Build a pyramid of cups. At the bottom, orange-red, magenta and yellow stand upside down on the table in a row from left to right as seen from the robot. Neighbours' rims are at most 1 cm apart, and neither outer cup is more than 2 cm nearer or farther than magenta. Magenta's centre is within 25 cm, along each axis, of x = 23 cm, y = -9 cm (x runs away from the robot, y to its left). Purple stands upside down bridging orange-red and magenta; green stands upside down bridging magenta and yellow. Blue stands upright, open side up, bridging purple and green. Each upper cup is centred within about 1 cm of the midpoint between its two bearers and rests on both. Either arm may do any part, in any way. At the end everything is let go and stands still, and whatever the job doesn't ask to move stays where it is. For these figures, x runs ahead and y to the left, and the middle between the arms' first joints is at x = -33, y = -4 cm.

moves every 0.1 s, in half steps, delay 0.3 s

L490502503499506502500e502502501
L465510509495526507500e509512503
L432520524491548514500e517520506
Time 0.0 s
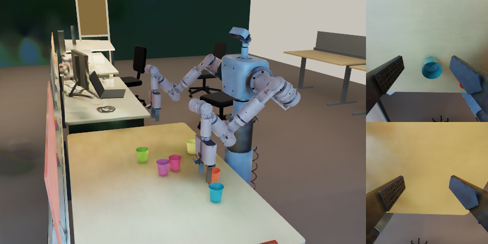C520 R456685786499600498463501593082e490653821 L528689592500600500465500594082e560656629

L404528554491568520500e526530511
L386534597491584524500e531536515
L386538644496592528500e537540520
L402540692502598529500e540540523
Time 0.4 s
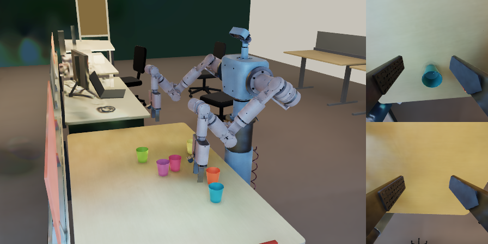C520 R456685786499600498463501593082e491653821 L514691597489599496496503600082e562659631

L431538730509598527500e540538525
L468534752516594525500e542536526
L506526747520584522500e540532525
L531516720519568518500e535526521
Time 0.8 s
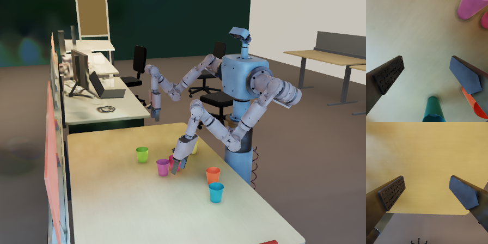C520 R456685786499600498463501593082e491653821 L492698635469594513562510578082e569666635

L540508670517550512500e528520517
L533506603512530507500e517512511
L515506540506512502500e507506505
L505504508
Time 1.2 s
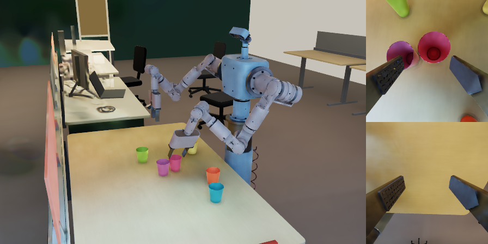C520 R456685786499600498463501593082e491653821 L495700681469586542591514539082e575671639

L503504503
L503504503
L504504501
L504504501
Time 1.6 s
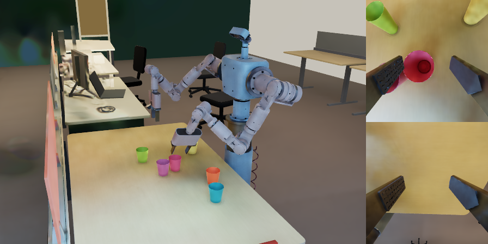C520 R456685786499600498463501593082e491653821 L496701686471584545593514535082e577672640

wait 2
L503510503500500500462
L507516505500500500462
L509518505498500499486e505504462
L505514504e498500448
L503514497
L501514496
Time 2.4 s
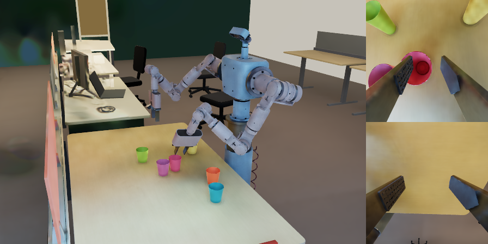C520 R456685786499600498463501593082e491653821 L498703687471584545593513535046e578673639

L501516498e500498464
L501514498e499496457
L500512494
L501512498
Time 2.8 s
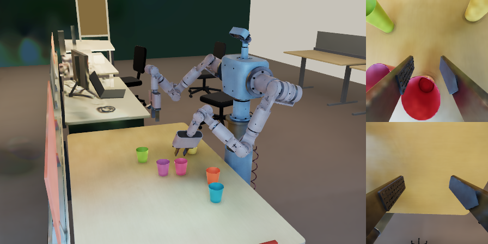C520 R456685786499600498463501593082e491653821 L498706687470584545593514535045e579673632

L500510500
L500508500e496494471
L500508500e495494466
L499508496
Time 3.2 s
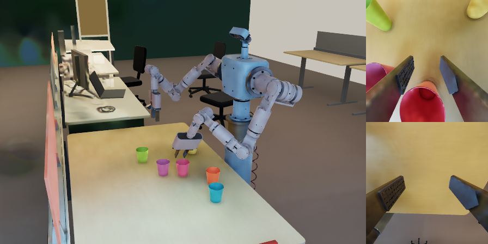C520 R456685786499600498463501593082e491653821 L497708687470584545593514535045e579673627

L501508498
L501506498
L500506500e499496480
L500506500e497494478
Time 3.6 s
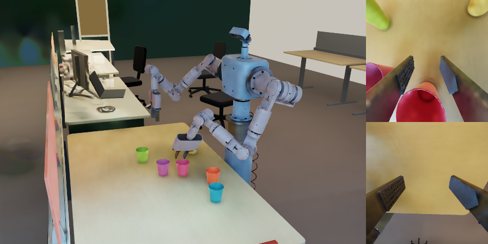C520 R456685786499600498463501593082e491653821 L497709687470584545593514535045e579672624

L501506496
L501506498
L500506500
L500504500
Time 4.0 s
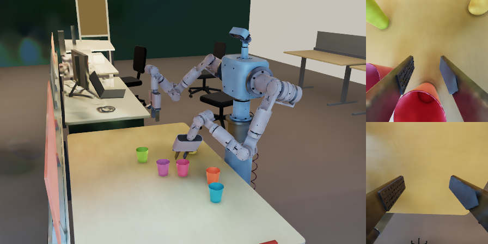C520 R456685786499600498463501593082e491653821 L498711687470584545593514534045e578672622

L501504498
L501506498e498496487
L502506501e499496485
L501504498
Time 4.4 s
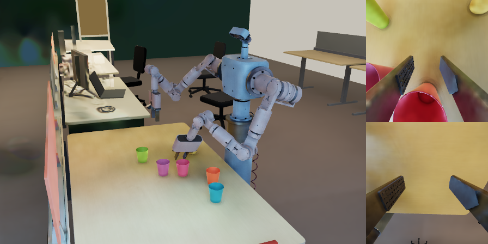C520 R456685786499600498463501593082e491653821 L497711687470584545593514535045e578672621

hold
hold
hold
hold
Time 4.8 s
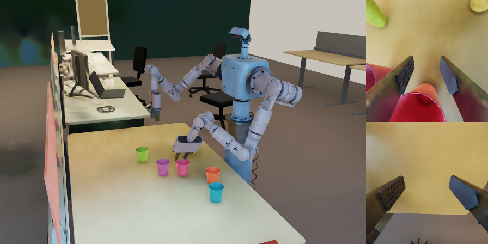C520 R456685786499600498463501593082e491653821 L498712687470584545593514534045e578671620

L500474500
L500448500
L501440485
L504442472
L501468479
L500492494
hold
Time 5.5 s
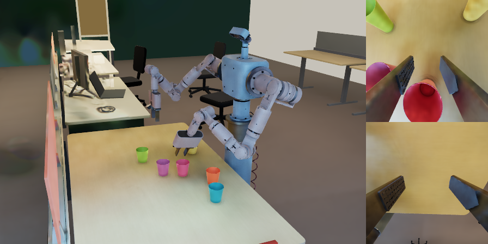C520 R456685786499600498463501593082e491653821 L499701684471584545593514534045e575669619

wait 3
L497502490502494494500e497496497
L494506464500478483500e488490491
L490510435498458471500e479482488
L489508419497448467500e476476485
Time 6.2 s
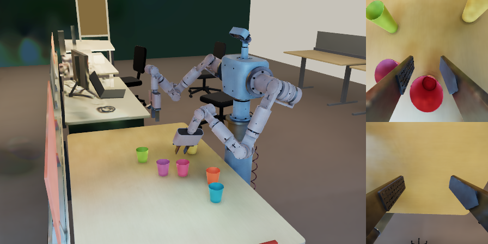C520 R456685786499600498463501593082e491653821 L499700683471584545592512536045e573667617

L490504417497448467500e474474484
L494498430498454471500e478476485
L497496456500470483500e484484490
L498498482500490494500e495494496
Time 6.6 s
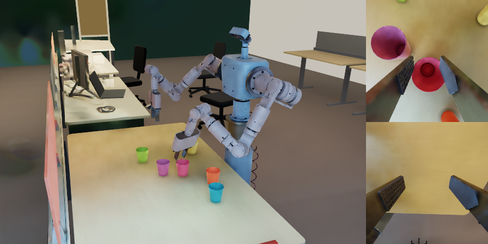C520 R456685786499600498463501593082e491653821 L497702667478591535574492567045e570664614

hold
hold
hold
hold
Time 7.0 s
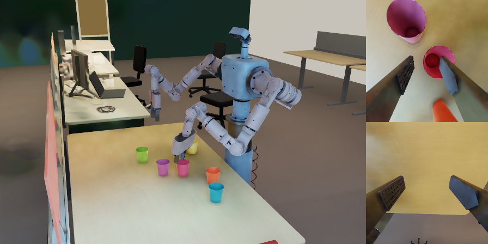C520 R456685786499600498463501593082e491653821 L497702661481593532563487577045e568661613

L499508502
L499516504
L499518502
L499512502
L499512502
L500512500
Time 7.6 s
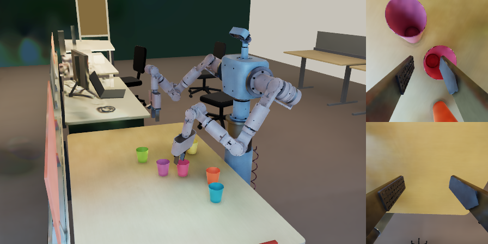C520 R456685786499600498463501593082e491653821 L496704662481593532563487576045e568662613

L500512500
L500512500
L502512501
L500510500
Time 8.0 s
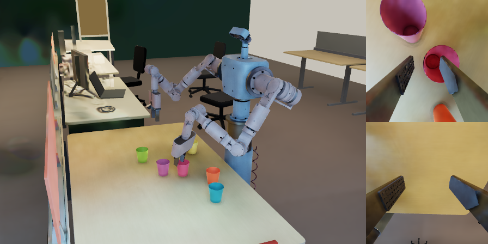C520 R456685786499600498463501593082e491653821 L496706662481593532563486576045e569663613

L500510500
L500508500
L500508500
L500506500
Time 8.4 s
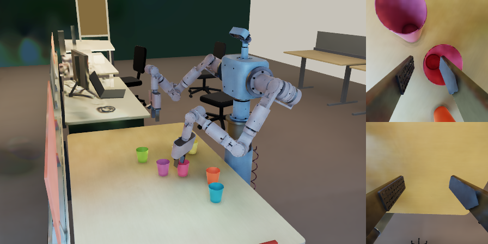C520 R456685786499600498463501593082e491653821 L496708662481593532563486576045e570663613

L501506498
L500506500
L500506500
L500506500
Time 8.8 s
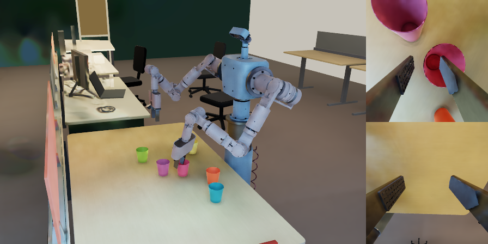C520 R456685786499600498463501593082e491653821 L496710662481593532563486576045e570664614

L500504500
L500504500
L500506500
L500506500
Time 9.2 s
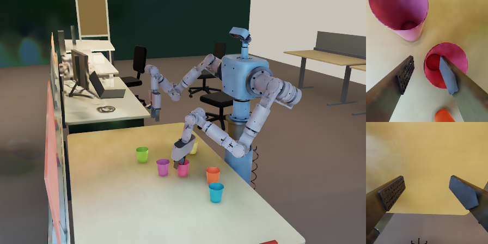C520 R456685786499600498463501593082e491653821 L496711662481593532563486576045e571664614

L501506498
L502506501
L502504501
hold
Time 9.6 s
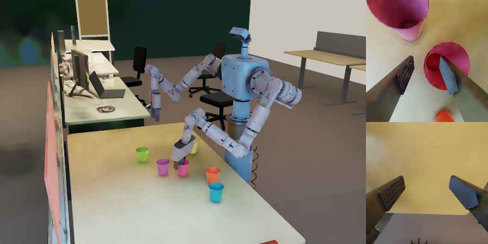C520 R456685786499600498463501593082e491653821 L496712662481593532563486576045e571664614

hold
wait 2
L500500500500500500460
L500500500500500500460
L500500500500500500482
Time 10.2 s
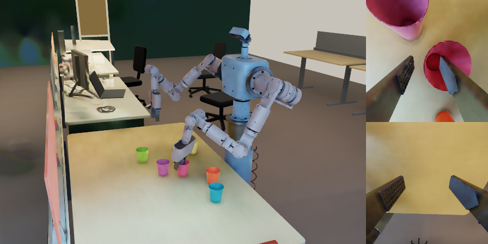C520 R456685786499600498463501593082e491653821 L496712662481593532563486576045e571665614

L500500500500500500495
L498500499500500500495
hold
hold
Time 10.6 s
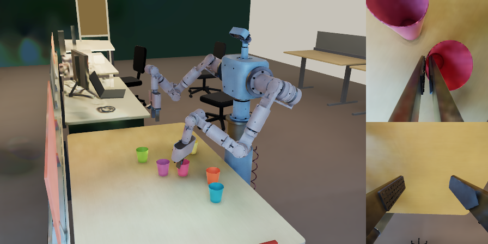C520 R456685786499600498463501593082e490652820 L496712662481593532563486576005e571664613

R501484481 L500480500
R501470462 L500458500
R500460442491498501500 L495444502515494501496
R501454432480498501500e481474482 L492436504530490500496
R502454430471500502500e486482497 L491438501532488499496
R501456434467498503500 L489440502530486498496
R501458434465498502500 L489442502532488499496
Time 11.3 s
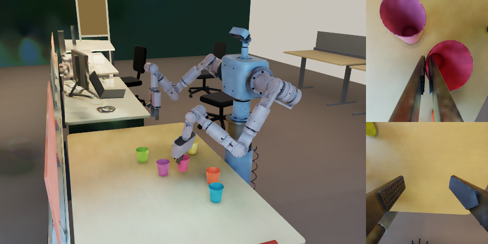C520 R456678775499600491463508593082e488650815 L496702663480589541561478577005e570663612

R502458435465498502500 L487442502532488499496
R502458435463500502500e504508508 L484442503530488498496
R503458433463500503500e505510515 L483442505530488498496
R502460437466498505500 L481442506532488499496
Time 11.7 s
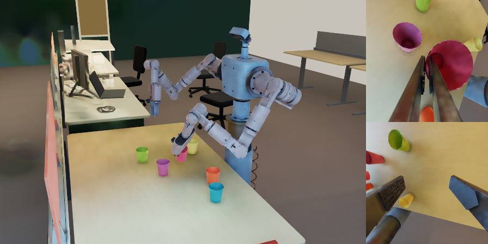C520 R456669762497594467462529588082e487649813 L494690663477578559553460574005e572663610

R502460437465498502500 L481442506532488499496
R502458435463498502500 L479442505530488498496
R502460435463500502500 L476442506530488498496
R504460436465500502500e525526484 L475442506532488499496
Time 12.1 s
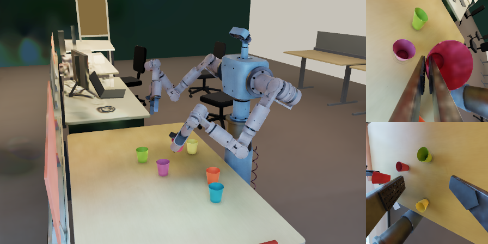C520 R456659747495582443461551577082e490652812 L490678664472563573546443568005e572663611

R505460434465498502500e528526482 L475442506532488499496
R504460436465498502500 L475444506532488499496
R504460436463498502500 L472444507532488499496
R504460436463498502500 L470446506530488498496
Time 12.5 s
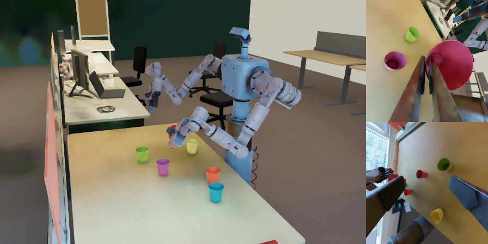C520 R456650733494564423459568560082e495658806 L485666665465545582540428556005e572664613

R504460436464500500500 L469446508530488498496
R504460436464500500500 L469446508532488499496e506508513
R504460436464498500500 L469446508532488499496e509508510
R504460436464498500500 L468450507530488498496
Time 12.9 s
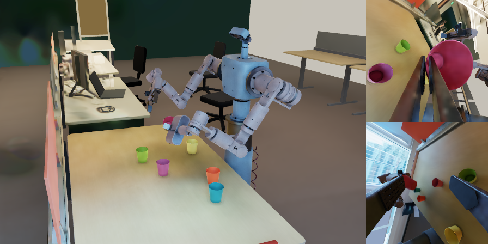C520 R457641719494541409456581539082e503663799 L479654666458525587535416542005e572665617

R504460436464500500500 L468450507530488498496
R505458438464500500500 L467448509532488499496
R505458438463498502500 L465448509532488499496e506508519
R504460436463498502500 L463448508532488499496e509508512
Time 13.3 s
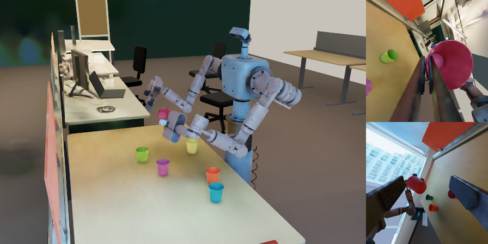C520 R457632706494515401455588516082e513667789 L472642668450505586531408524005e573666621

R504460436464498500500e537502469 L466452507530488498496
R506466449471498498500e523502485 L472462507526492499496
R505478463479498499500 L478470509519494501496
R503488480489500500500 L488484504511496500496e506504489
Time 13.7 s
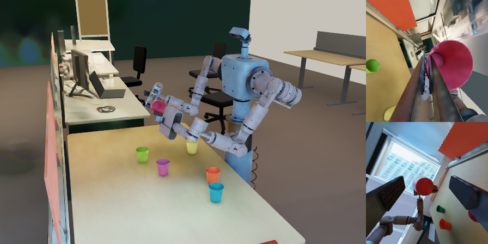C520 R458623693495487401452587491082e522667779 L464631669442486580529404504005e573668626

R502496494 L497494501e508504477
Re497502509
Re495502509
hold
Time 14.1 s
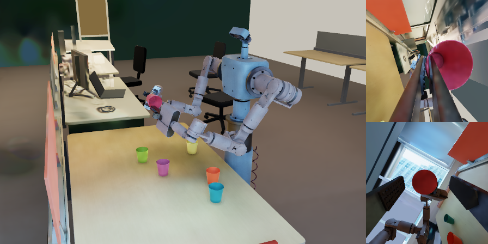C520 R458620688495479402452586483082e525667777 L461628670440479577529404497005e573668629

hold
R503486486 L497490514
R506474472 L494480528
R506472470e485496507 L494478530e497496484
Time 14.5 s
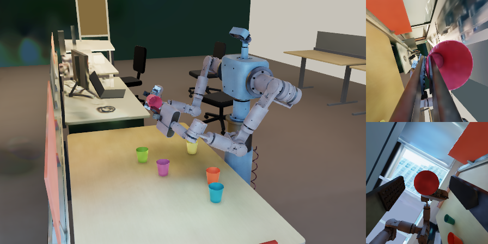C520 R458620688495478402452586483082e524667777 L461628670440479577529404496005e574668628

R507476475e483500517 L493480525e498496471
R505490487 L495492513
R503496497 L499498504
hold
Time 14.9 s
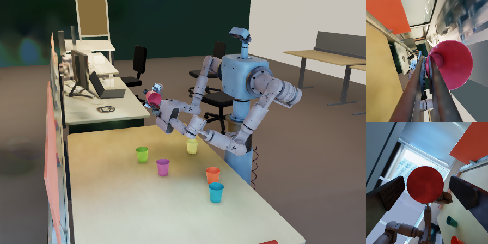C520 R459615682495478402453587483082e524667777 L460624675440479577529404496005e573668627

hold
hold
hold
R500502500500498500463
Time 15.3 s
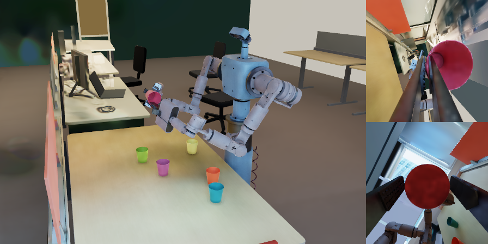C520 R460615682495478402453586483082e523667778 L460623676440479577529404496005e573668626

R500500500500498500463
R500500500500500500483
R500500500500500500483
R500500500500500500483
hold
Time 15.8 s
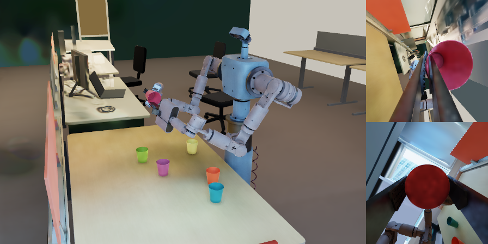C520 R460615682496478402453586483063e522667778 L460623676440479577529404496005e573668625

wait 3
R499498502 L501498498500500500540
R499498502 L501498496500500500540
R495492513 L505490487500500500519e504498465
R491484524e474504535 L508484477e506496453
R487478529e468504542 L511484470
R486480531 L512478466
R493488519 L507486481
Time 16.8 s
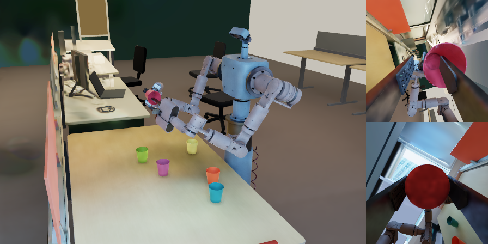C520 R459613685496478403453587483063e521667780 L461621673440479577529404496044e574667622

R498496506 L500496494
hold
hold
hold
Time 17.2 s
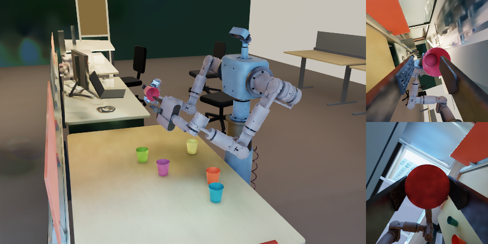C520 R457610688495478402453586483063e517667784 L462618669440479577529404496044e574667617

hold
L504504501497500501500e501500496
L511518504488502504500e503500491
L519536507478504509500e509500482
L528552510469506514500e514502473
L539570510462508518500e519502466
L549586507455510520500e523502460
L559598502450514520500e525498454
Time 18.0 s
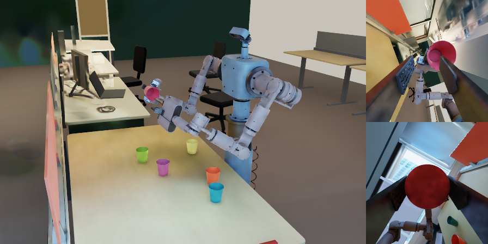C520 R457610688495478402453586483063e517667785 L466625671443486581536407510044e576667613

L569608497445520523500e527496450
L578616490444524524500e529494449
L586622480444528524500e532492446
L594624470444534524500e532490446
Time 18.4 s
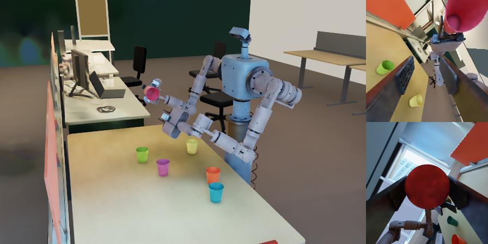C520 R457610688495478402453586483063e517667785 L478645672453509588554424537044e581666604

L597620461447538523500e532486446
L600612453452538521500e534486448
L603604446455540518500e535484451
L602596441458540515500e532482454
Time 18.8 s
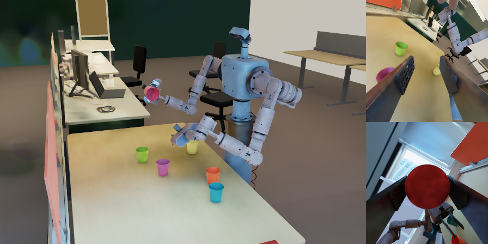C520 R457610688495478402453586483063e517667785 L498670667470538587578457545044e587664594

L598582442466540511500e530484460
L589570443471538509500e526484465
L577556447476532506500e524484470
L565542456482526504500e520488475
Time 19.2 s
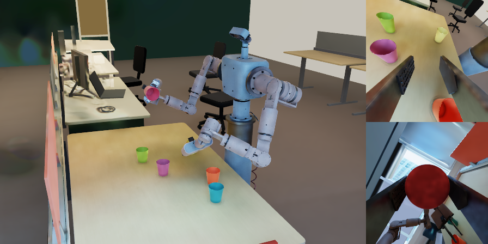C520 R457610688495478402453586483063e517667785 L519690656489561578594480528044e594661584

L548528467487520502500e515490482
L526516480493510502500e509494488
L510506491e506498496
L503502497
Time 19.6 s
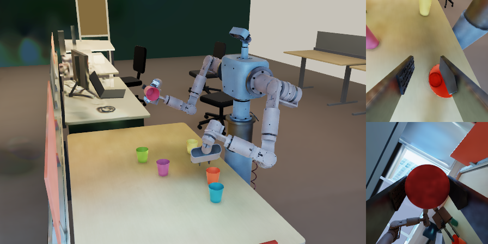C520 R457610688495478402453586483063e517667785 L533700647502572570599487510044e597659579

hold
hold
hold
R510508491503498503490e498498499
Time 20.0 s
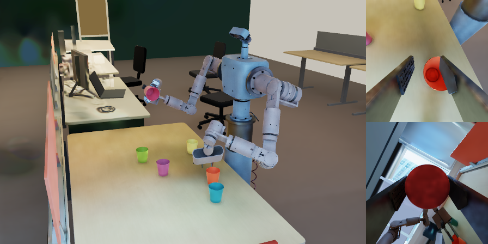C520 R457610688495478402453586483063e517667784 L534701646503572569599487509044e598658578

R535530464513492511490e496496499
R569562434526484522490e493492495
R599594415536478535490e491490495
R623624413544470544490e489488496
R639654423550464550490e487486495
R639678446553460558490e486486497
